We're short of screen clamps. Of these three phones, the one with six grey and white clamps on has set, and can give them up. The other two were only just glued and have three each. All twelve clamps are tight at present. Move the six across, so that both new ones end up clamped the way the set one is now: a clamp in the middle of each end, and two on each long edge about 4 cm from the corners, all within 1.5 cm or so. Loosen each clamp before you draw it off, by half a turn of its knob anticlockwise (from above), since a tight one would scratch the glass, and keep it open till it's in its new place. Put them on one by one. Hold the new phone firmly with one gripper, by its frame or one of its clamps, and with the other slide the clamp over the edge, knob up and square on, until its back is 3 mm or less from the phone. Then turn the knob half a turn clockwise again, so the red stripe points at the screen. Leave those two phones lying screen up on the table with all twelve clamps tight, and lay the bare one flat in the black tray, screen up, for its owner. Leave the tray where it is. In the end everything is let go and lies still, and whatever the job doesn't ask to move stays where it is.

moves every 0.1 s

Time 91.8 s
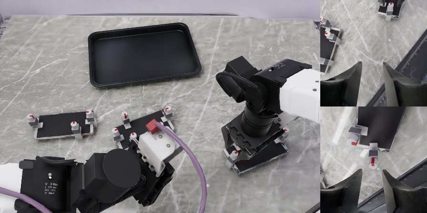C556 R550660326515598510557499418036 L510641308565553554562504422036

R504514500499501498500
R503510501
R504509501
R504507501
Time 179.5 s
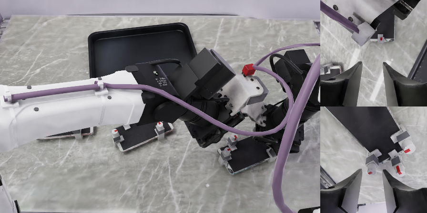C556 R577662332481598507524497597037 L537640329556579524536503407036

R501504500 L500502500
R501504500
R501504500
R501504500
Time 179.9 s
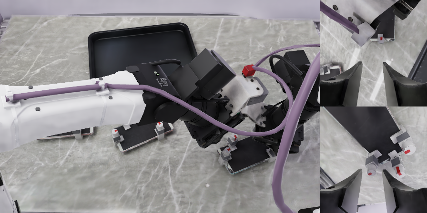C556 R577662332481598508524497597037 L537641329556579524536503407036

R501502500
hold
hold
hold
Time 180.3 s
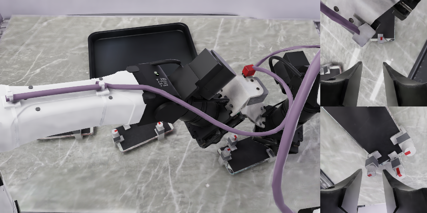C556 R577663332481598508524497597037 L537641329556579524536503407036

hold
hold
R501500500499500499472
R500500499499500499472
R500500501500500499480
